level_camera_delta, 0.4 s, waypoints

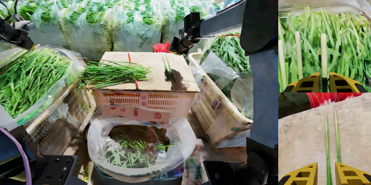R 203 295 668, -23 66 72, 93 37 -4, 17. L -527 228 547, 5 89 46, 97 6 -22, 7. Camera 404, 0 69 72, 100 0 0

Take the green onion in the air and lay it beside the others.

R500501500500501499501 L496482495504499502497
